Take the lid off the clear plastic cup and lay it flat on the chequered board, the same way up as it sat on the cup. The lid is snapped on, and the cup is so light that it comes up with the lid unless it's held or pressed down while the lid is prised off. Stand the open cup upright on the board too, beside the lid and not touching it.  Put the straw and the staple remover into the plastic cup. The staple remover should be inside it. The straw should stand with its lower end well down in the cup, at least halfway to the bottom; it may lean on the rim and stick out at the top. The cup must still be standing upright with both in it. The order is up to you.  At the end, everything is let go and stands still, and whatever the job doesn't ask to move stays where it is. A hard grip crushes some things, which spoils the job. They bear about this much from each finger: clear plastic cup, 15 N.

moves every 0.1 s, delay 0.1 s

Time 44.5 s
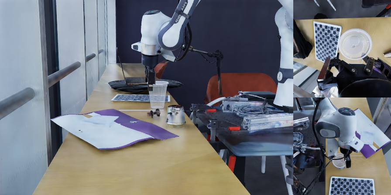C511 R501554608496596529513529405087e583417551

hold
hold
R499502501
R499502501
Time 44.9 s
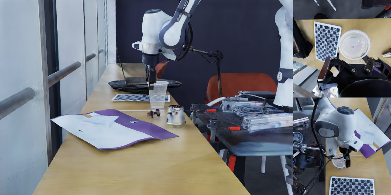C511 R501553608496596529514529405087e584416551

R498502501
R498502501
R498502501
R498502501
R498502501
R498502501
R498502501
R498502501
R498502501
R498501501
R498501501
R498500501
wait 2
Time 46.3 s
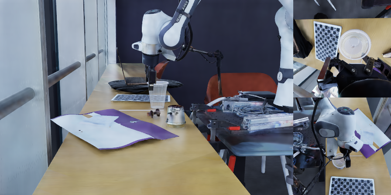C511 R501553608496596529514529405087e583416551

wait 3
R502500499499499500500
R504500497499497500500
R504500497
R503499497
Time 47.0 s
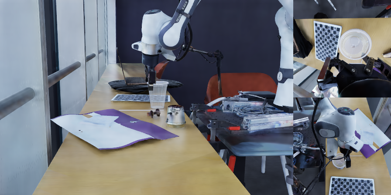C511 R501553608496596529514529405087e583416551

R504499497
R504499497
R504499497
R504499497
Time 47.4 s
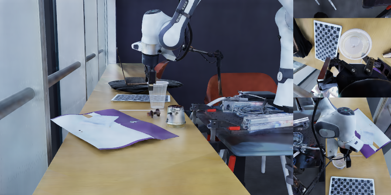C511 R501554608496596529515529406087e583416552

R504499498
R504498498
R503497498
R502497498
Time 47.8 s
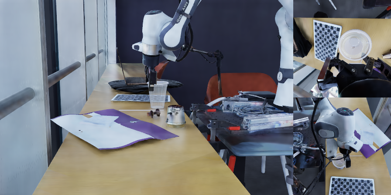C511 R501554608495596528516529406087e583416552

R501496498
R501497499
R501498499
hold
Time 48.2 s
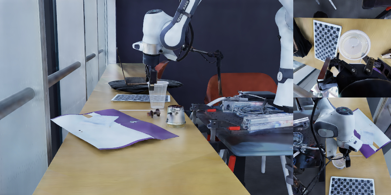C511 R502553608495596528516529406087e584416552

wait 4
R501501501
R501500501
R502500502
R503500502
R504500502
R504500501
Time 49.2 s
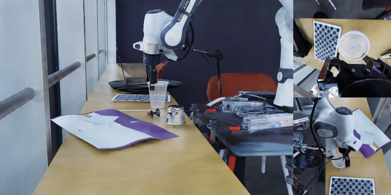C511 R502553608495596528516528405087e584415552

R504499501
R504499501
R504498501
R503498502
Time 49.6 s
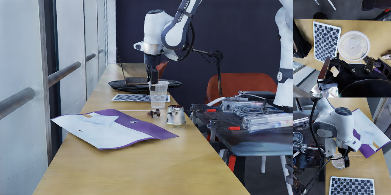C511 R503554608496596528516528405087e584415552

R502498502
R501498502
R501498502
R500498502
R500498502
R500499502
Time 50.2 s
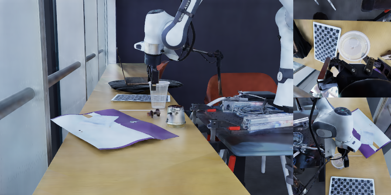C511 R504553608495596528516528405087e585415552

hold
hold
hold
hold
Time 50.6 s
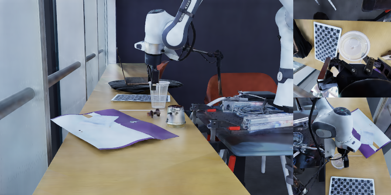C511 R504553608495596528516528405087e585415552

hold
hold
R500501500
R501503500
R501503500
R501502500
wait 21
R499501500501500500494
R499501500500500500494
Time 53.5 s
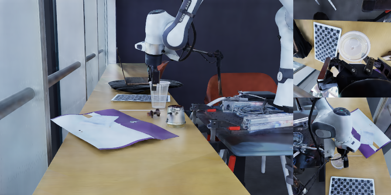C511 R504554608495596528516529406086e585415552

hold
hold
hold
hold
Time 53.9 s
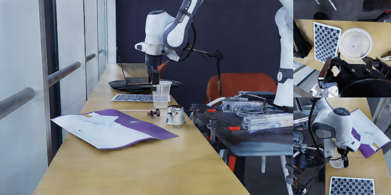C511 R504554608495596528517529406081e585415552

hold
hold
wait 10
R500499497499498503500
R499498495497496506500
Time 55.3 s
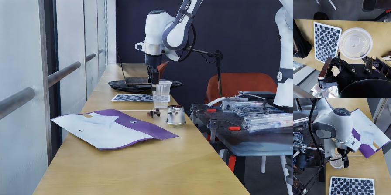C511 R504554608495596528516529406081e585415552

R500497494496493510506
R504496493495491511506
R508494493495491511500
R510492492494490511500
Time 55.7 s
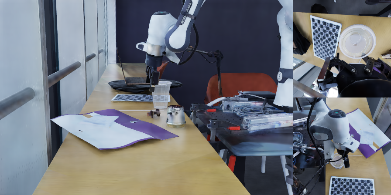C511 R501555608485596525519528406087e585415555

R510491492496492508500
R510491493497495505500
R509491494499497502500
R507492492499497501500
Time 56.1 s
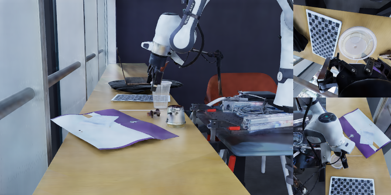C511 R502555608476595520522526406087e588414560

R506493493
R507494494
R507494496
R506496498
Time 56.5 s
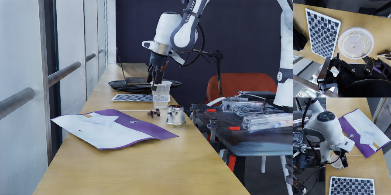C511 R503554606476595519523525406087e589413560

R503497499
hold
hold
R499502501
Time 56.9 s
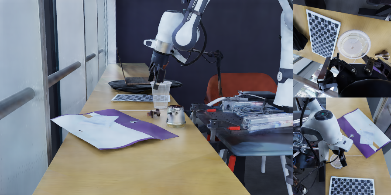C511 R504552606475595519524525406087e591411560

R499502501
R499502501
R499502501
R498502501
R498502501
R498502501
R498502501
R498502501
R498502501
R498502501
R498502501
R498501501
R498500501
hold
